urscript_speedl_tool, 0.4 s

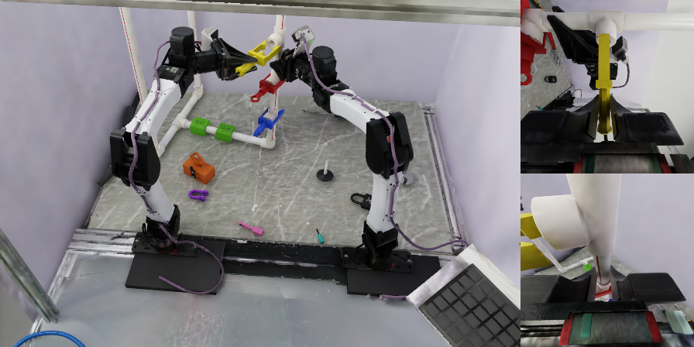R 43 804 1190, -66 -5 75, 75 3 66, 25. L -29 717 1058, 94 6 34, 7 -100 0, 20. Camera 1165, -1 74 68, 100 1 0

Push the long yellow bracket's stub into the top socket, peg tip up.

speedl(in_tool([0.000, 0.000, 0.000, 0.00, 0.00, 0.00]), a=5) # right
rq_move(255) # right
speedl(in_tool([0.005, 0.001, 0.010, -0.01, 0.00, 0.00]), a=5) # left
rq_move(255) # left
